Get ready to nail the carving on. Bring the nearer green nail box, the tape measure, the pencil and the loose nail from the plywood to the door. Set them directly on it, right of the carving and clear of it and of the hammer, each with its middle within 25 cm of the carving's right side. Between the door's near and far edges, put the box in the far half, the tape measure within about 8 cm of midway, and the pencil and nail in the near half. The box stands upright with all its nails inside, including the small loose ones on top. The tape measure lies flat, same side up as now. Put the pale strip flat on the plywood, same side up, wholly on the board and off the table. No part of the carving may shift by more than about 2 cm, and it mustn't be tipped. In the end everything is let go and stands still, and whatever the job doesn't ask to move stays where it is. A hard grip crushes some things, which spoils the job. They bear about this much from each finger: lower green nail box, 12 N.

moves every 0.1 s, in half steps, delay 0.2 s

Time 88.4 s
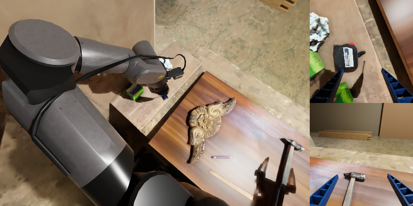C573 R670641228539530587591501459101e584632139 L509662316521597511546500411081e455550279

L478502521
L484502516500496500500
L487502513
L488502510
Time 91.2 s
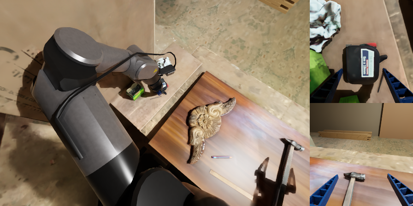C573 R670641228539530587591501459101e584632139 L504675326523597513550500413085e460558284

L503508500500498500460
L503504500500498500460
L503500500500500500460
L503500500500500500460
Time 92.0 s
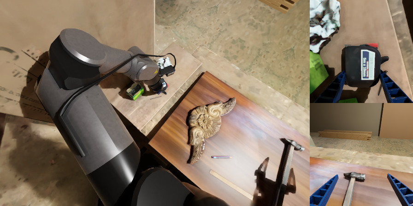C573 R670641228539530587591501459101e584632139 L504677326522597513551500414065e461559285

hold
hold
L499482498
L500464500
L508434501500502500490
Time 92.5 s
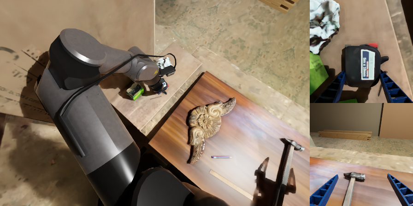C573 R670641228539530587591501459101e584632139 L504676326523597513550500413065e460559284

L517412496500506500490
L545414479502512499490
L566424461502514499490
L571454454500514497490
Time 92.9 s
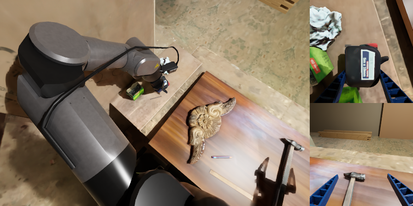C573 R670641228539530587591501459101e584632139 L506664323522597511547500412065e457553281

L565478459500510497490
L560492456500508500490
L542494473502506499490
L542496473502506499490
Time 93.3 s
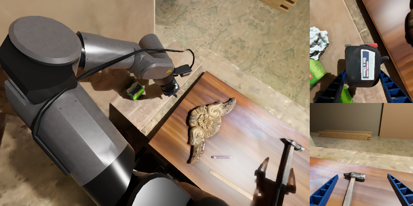C573 R670641228539530587591501459101e584632139 L518656314523597509541499409065e457550281

L550498464500506500490
L564496452499510498490
L541496474500506497490e512516511
L541498474500506500490e513520513
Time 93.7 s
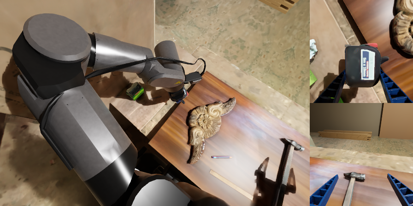C573 R670641228539530587591501459101e584632139 L527656307523597508537499407065e461552284

L546502462498506501490
L565498449499510498490
L541496471502506499490
L542496473500508497490
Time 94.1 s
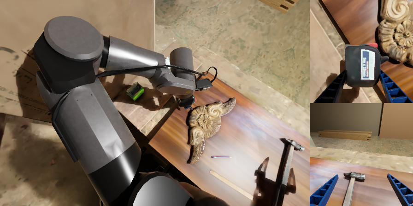C573 R670641228539530587591501459101e584632139 L536656300523597507533499406065e465555287

L549498465500506500490
L563496453499508498490
L543496470499508498490
L541496471500506500490
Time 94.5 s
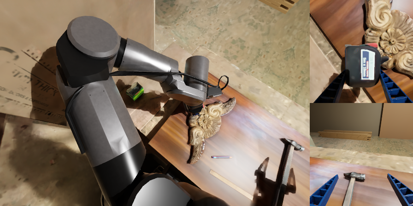C573 R670641228539530587591501459101e584632139 L545656293523597505530498404065e472558290

L550498464500506500490
L566496454500510497490
L540496473502506499490e533522509
L541496471502506499490e535524508
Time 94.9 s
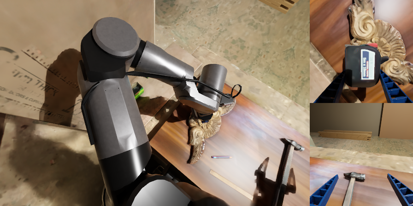C573 R670641228539530587591501459101e584632139 L555656285523597504525498403065e480561293

L549500462500506500490
L561498452499508498490
L541496474
L541496474500506500490
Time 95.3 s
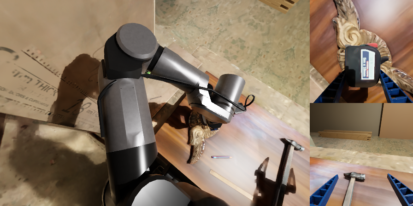C573 R670641228539530587591501459101e584632139 L563656278523597503521498402065e489565295

L552498465500506500490
L564496452499508498490
L541496474
L541496474500506500490e539520494
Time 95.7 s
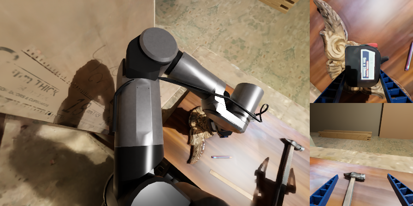C573 R670641228539530587591501459101e584632139 L573656270523597501517497401065e500568295

L550498464500506500490e554524490
L563498451497508497490
L540498473
L540496473500504500490
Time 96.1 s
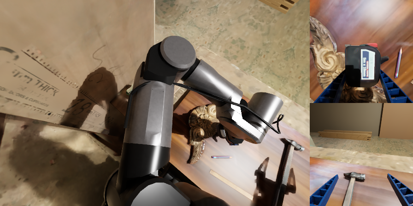C573 R670641228539530587591501459101e584632139 L582656263523597500512497401065e510572293

L550496464500506500490
L561496452499508498490
L538496471
L538498471500504500490
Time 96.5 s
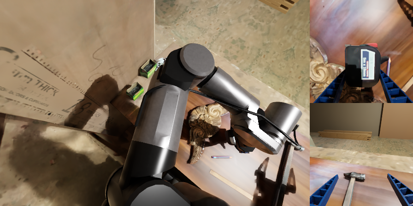C573 R670641228539530587591501459101e584632139 L591656256523597498508496400065e521574290

L550500464500506500490
L561500452500508500490
L538498471
L535512474
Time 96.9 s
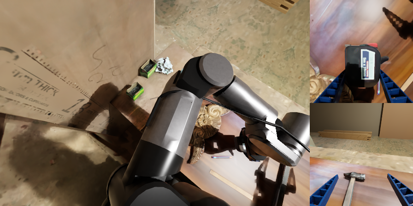C573 R670641228539530587591501459101e584632139 L600656249523597497504496400065e530575285

L541524471500502500490
L542526466e542508466
L532518476e531502475
L518520488
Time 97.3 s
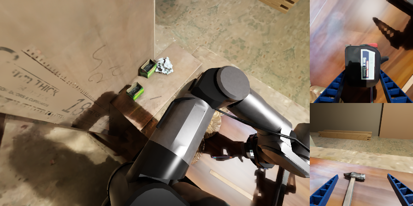C573 R670641228539530587591501459101e584632139 L608660243523597497502496400065e539577279

L511524494
L506524498
L505520496
L503516497
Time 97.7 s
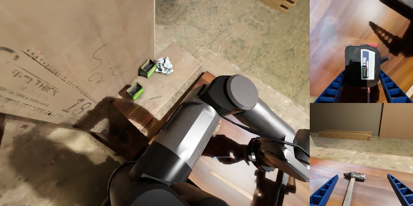C573 R670641228539530587591501459101e584632139 L611664240523597497502496400065e542579275

L503514497
L504512499
L503510497
L503510497
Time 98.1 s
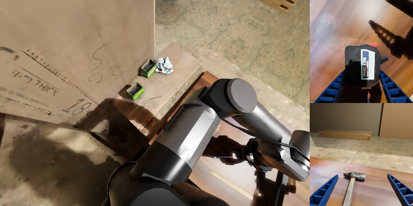C573 R670641228539530587591501459101e584632139 L612667240523597497502496400065e543581274

L503510497
L503506500
hold
hold
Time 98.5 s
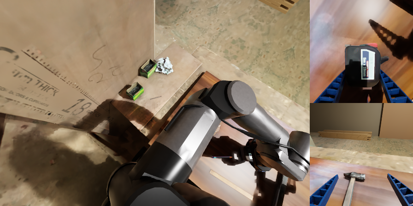C573 R670641228539530587591501459101e584632139 L612669240523597497502496400065e543582274

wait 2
L502502499
L502504499
L500504500500502500520
L500502500500502500520
L500500500500500500517
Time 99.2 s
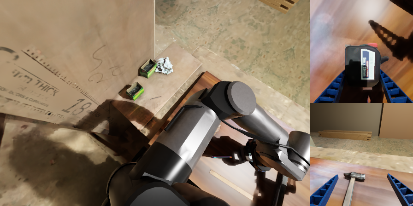C573 R670641228539530587591501459101e584632139 L612670240523597497502496400066e543582274

hold
hold
hold
hold
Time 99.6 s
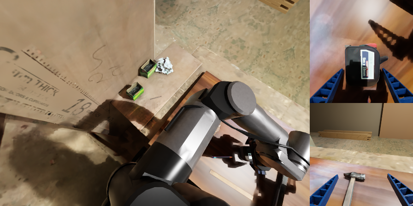C573 R670641228539530587591501459101e584632139 L612670240523597497501496400084e543582274

L496482501
L491464502
L481444495500508500494
L470438486500518503494
L457454470500526503485
L450476461503526503489
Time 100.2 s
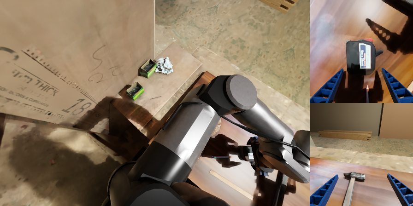C573 R670641228539530587591501459101e584632139 L609662239522598495498496400080e542578276

L448488462501524504494
L449494464501522504489
L445500462501524504489
L443502456501524504494
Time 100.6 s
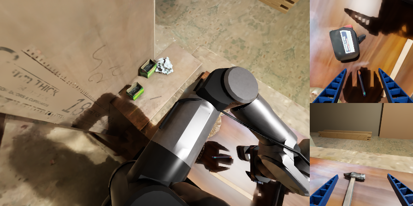C573 R670641228539530587591501459101e584632139 L599657231518598492480496402066e540575278

L444508461503524503488
L447514464503524503488e506488498
L452514467501522504493e507488496
L465510477500516503500
